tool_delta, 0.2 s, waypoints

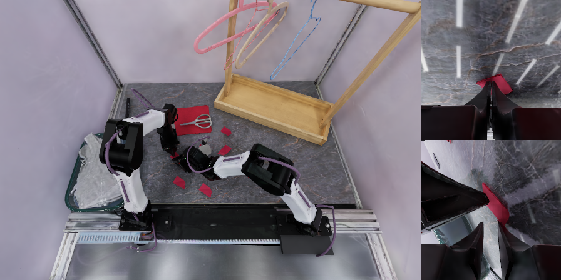R -174 834 369, -58 58 57, 45 81 -37, 17. L -198 842 411, 0 100 -2, 97 1 23, 0. Camera 857, -2 87 49, 100 3 0

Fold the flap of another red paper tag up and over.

R503480488501500501499 L501504471499502500500
